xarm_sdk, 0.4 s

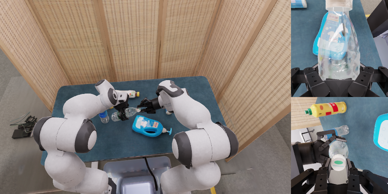R 437 -35 266, 4 84 -55, -31 -51 -80, 30. L 437 55 182, -19 -44 -88, -98 12 15, 51. Camera -158 -45 1252, 57 -2 -82, -3 -100 1
right.set_servo_cartesian([437.1, -35.1, 265.7, -124.2, 13.9, -12.1])
right.set_gripper_position(296)
left.set_servo_cartesian([436.8, 55.1, 181.9, 170.4, -27.3, -92.8])
left.set_gripper_position(508)

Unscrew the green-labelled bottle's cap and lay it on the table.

right.set_servo_cartesian([434.3, -39.0, 268.4, -127.1, -24.7, 15.2])
right.set_gripper_position(4)
left.set_servo_cartesian([436.9, 54.3, 181.1, 170.3, -27.3, -92.8])
left.set_gripper_position(113)
